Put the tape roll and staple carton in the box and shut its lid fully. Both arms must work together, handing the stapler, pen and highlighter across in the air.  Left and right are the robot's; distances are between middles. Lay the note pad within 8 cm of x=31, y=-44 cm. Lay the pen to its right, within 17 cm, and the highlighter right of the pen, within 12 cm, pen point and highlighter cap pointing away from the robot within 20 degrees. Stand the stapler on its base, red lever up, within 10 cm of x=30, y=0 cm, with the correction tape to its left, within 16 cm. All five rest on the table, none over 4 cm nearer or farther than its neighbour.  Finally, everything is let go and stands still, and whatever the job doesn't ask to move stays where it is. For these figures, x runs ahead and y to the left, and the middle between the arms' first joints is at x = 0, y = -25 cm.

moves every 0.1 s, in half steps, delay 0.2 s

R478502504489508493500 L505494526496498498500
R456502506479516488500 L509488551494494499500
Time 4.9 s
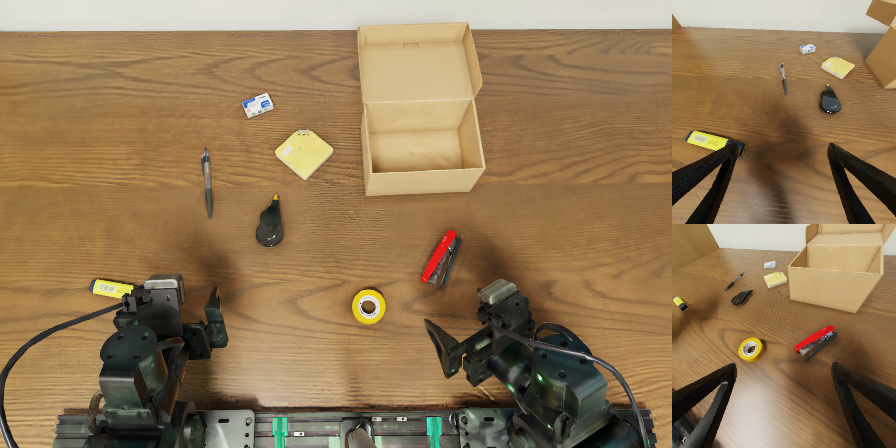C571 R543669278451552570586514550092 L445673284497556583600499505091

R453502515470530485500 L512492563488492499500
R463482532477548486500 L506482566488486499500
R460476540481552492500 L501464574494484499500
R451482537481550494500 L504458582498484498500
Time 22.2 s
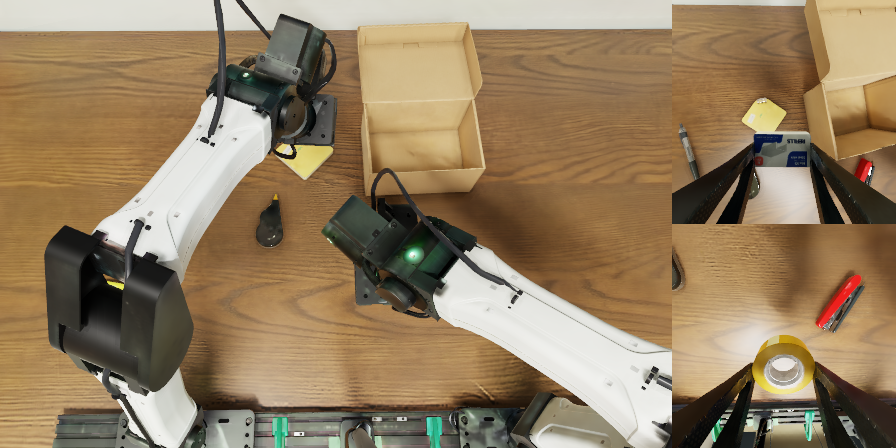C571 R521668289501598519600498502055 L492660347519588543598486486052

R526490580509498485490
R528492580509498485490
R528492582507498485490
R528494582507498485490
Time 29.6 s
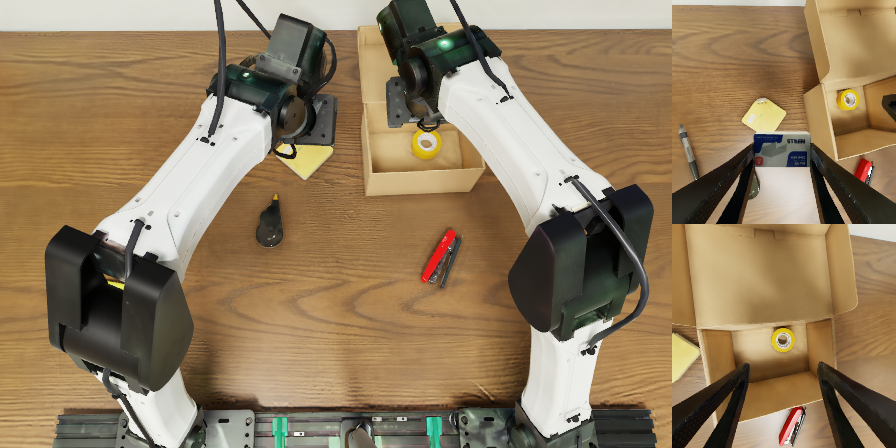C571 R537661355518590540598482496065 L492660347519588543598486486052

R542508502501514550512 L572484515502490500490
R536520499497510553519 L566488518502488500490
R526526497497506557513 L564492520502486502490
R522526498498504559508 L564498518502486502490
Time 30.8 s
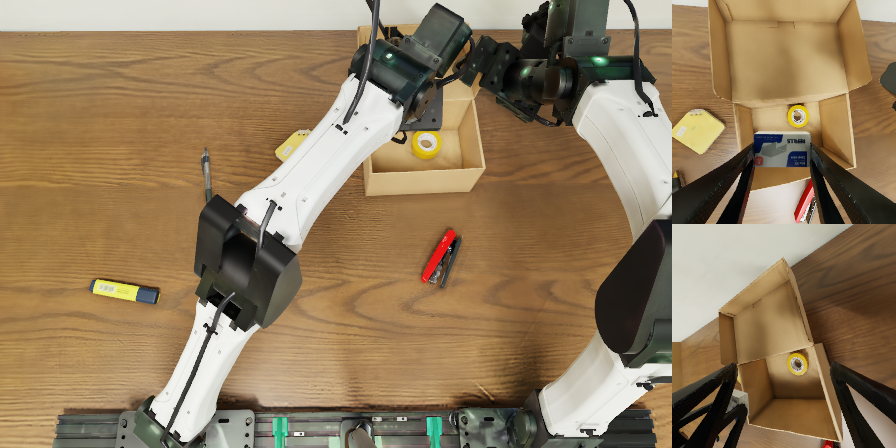C571 R557654365465574558583553482090 L530661352517588544599485493052

R515566513488488565500 L504562518502492504490
R513568515488486565500 L499570508499494506490
R514564519490484565500 L498582504497496508490
R514556525492482565500 L498586502495498509490
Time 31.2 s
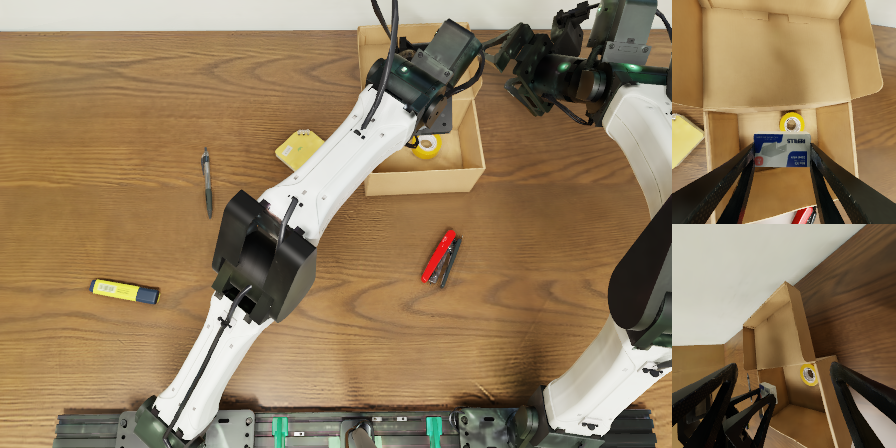C571 R563654371447559561565575485090 L534668356517587546598483496052

R517546532496480567500 L500586502495498509490
R514540537496478565500 L500582504497498506490
R510544537494474565500 L500582504497498506490
R485546536492474559500 L496572500497498508490
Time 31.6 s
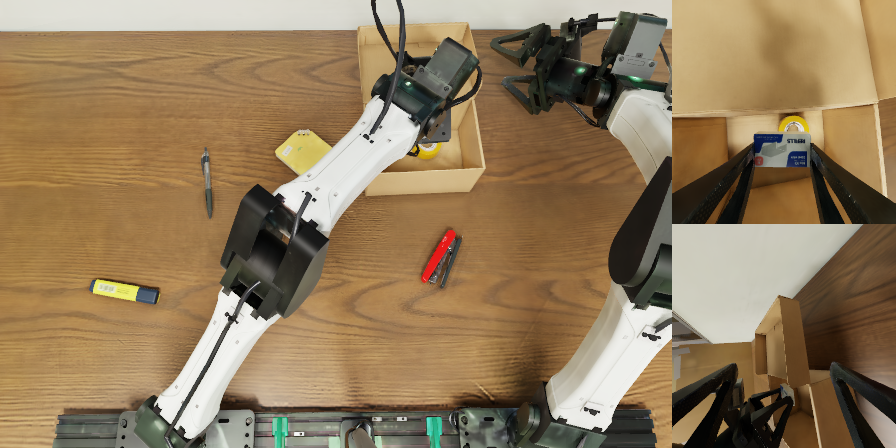C571 R568660378430540560543590490090 L536678358517587546598483497052

R465550530487472553500 L494562499497498508490
R467548507480478540500 L491546495497498508490
R475544490478484526500 L489532495497498506490
R482538484483486516500 L489526495499498506514
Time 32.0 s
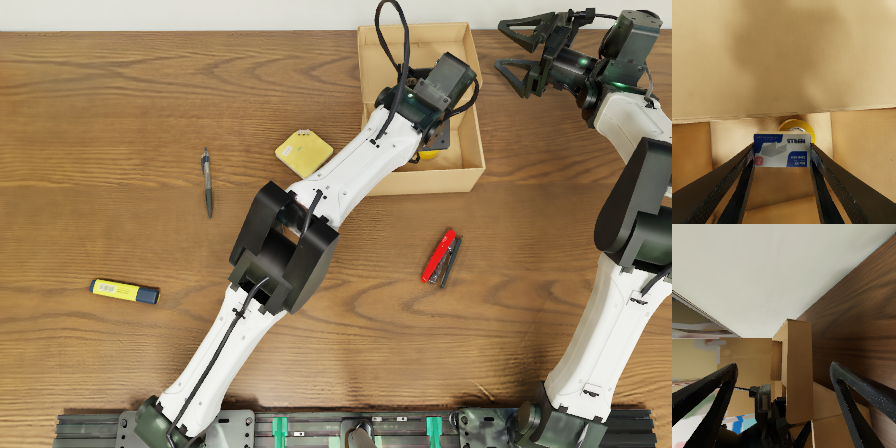C571 R568662388419518556521598498090 L537685359516587546599483497052

R491536487489490511500 L489524495499498506513
R493536489493490507500 L489524495497498506512
R493540489493492507500 L487524495497498506500
R495538490494494505500 L489522495499498506500
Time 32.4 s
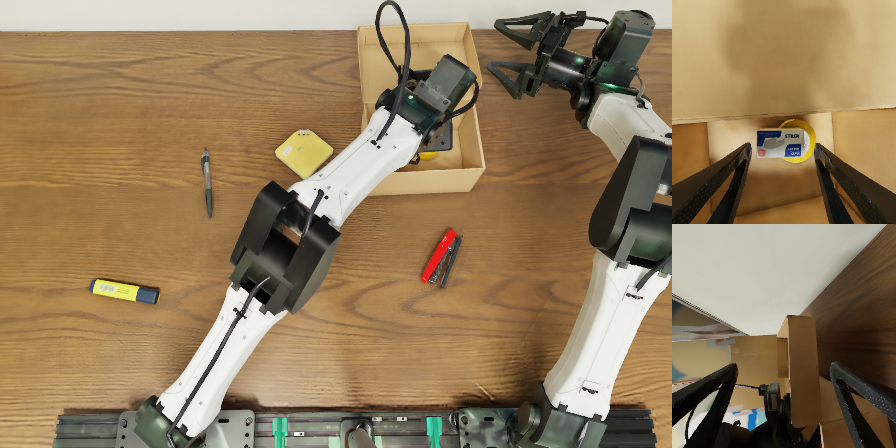C571 R566662388416515552514599493090 L538686359516587546599483496064

R497528492496496502500 L491518495
R499516494 L489478495
R500508496 L489440493
R500506498 L487412491
